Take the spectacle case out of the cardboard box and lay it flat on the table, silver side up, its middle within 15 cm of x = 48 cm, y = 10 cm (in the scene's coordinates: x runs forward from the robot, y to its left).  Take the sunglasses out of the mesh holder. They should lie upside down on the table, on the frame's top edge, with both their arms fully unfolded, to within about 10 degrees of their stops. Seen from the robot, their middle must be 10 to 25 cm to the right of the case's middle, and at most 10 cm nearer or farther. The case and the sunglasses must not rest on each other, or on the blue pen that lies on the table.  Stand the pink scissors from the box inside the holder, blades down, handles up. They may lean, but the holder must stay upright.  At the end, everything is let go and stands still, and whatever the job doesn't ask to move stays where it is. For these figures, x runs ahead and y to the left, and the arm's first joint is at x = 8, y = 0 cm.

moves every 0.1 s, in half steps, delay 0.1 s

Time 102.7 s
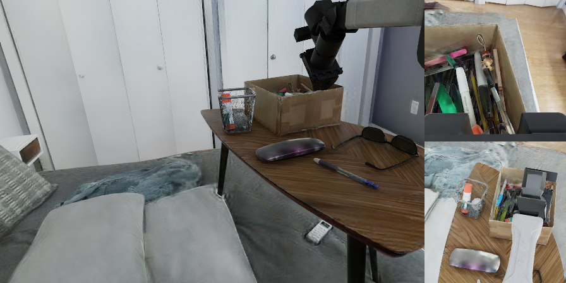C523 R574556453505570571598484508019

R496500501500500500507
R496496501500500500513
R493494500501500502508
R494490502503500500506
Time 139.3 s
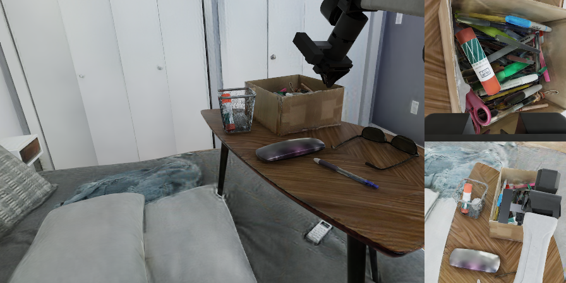C523 R578548447475587543475451584013

R479536506
R484518505
R486504505
R488504504
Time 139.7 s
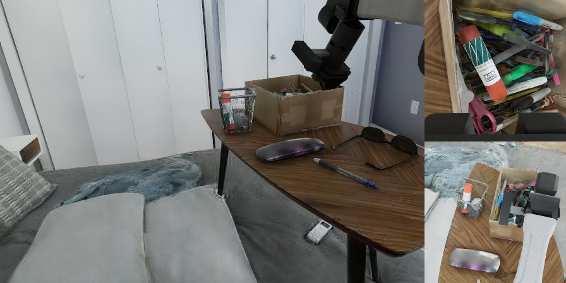C523 R578553448476588541475453585013

R491504504
R491506502
R494506499
R494506499
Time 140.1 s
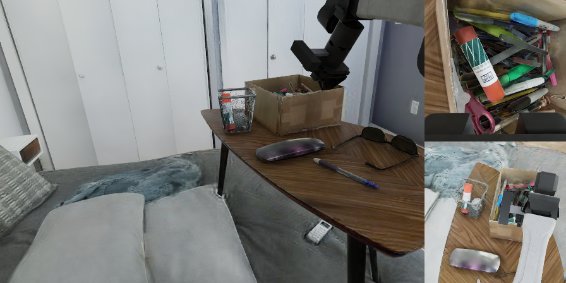C523 R577553448475587543475452584013

R496506498
R496506498
R498506497
R498506497
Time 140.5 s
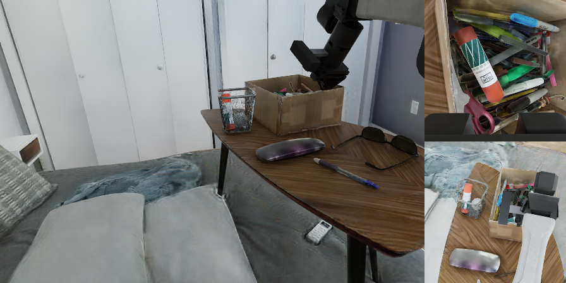C523 R577553449475587543474452584013

R498506497
R498506497
R498506497
R499506496
R500508497
R502508496
R500506497
R500506497
R500506497
R500504497
R501500494
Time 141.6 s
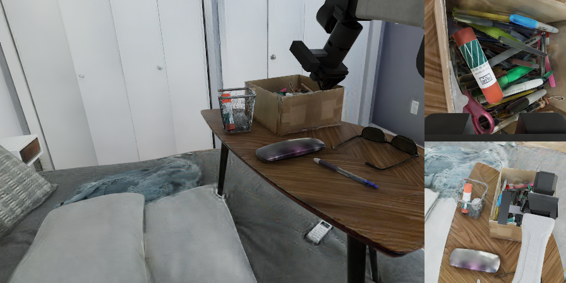C523 R577553449475587543474451583013

R501498494
R500496493
R498496491
R496498491
R494498489
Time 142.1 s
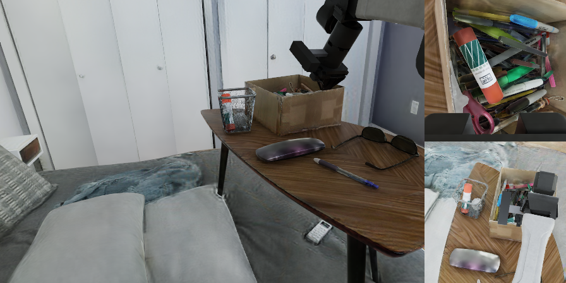C523 R577553449475587543474451583013

R492498489
R490498487
R488496487
R486498488
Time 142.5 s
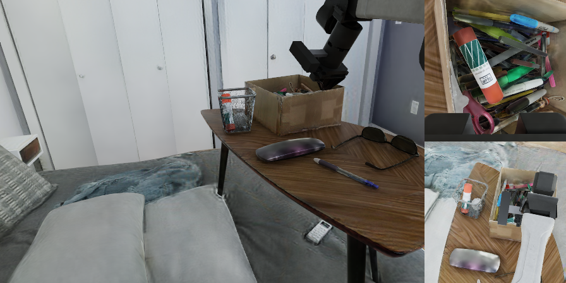C523 R577553449476587543473451583013

R485496486
R483496488
R485496486
R485496486
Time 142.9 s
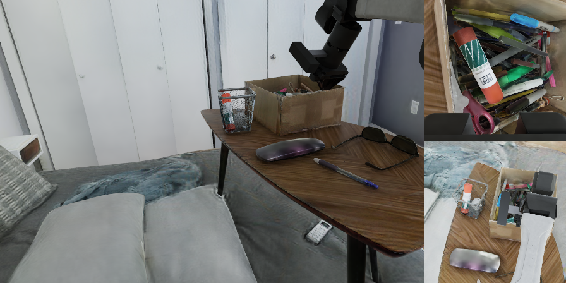C523 R577553449476587544473451583013

R485498486
R485496486
R485498486
R485496486
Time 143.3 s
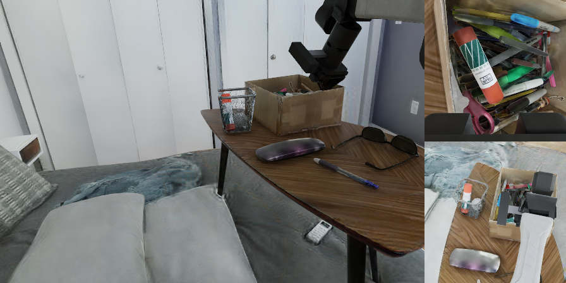C523 R577553449477587544473451583013

R485496486
R486492485
R491488484
R492484483
R495478484
R495478484
R493476490
R494474499504500505500
R494474499504500505500
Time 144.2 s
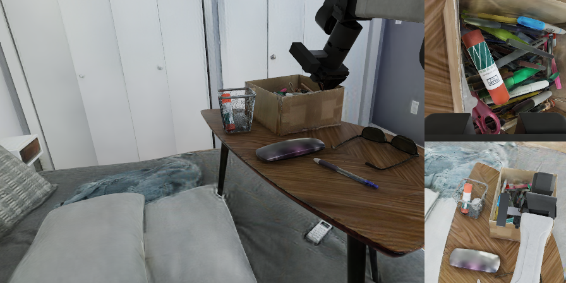C523 R577553447477588541473454584013

R494474499504500505500
R494474499505500504500
R496474501505502504500
R497476500
R499476498
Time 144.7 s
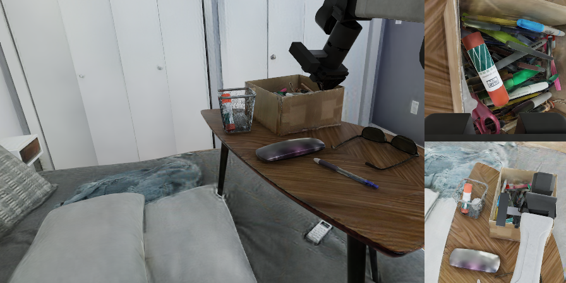C523 R576553446476588540473454584013

R499476498
R499476498
R500478500
R501478502
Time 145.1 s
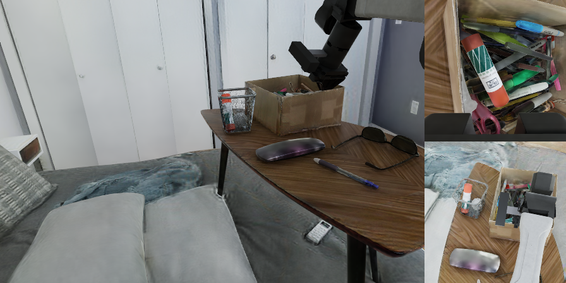C523 R575553446475588540474454585013

R507478502
R508478504
R508480504
R506486505
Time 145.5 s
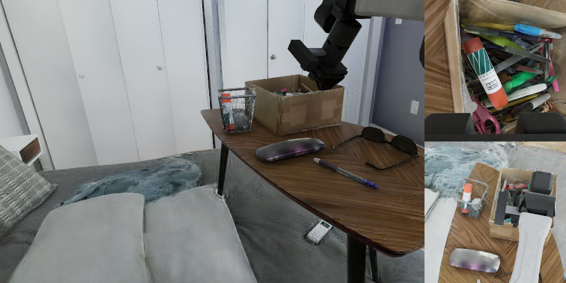C523 R575552446474588540474454585013

R508494504
R506502505
R505504504
R502502503
R502504503
hold
R501504502
R500504503
R500508503
R498512504
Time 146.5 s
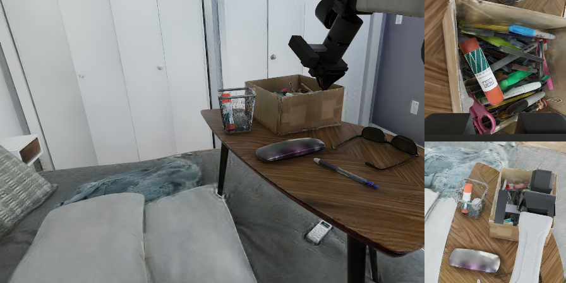C523 R575549446474587542474452584013

R500526503
R500528503
R500534503
R500538503
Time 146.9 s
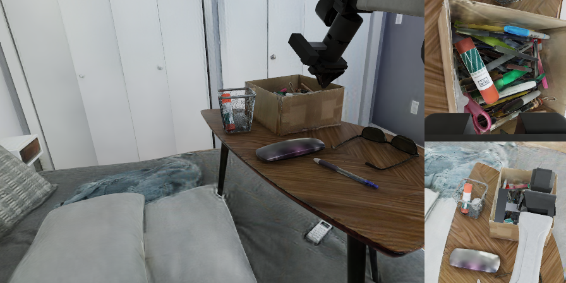C523 R574548447474586544474450583013

R500540503
R499544506
R501550504493500498500
R500554503492500496500
R500556500490500497500
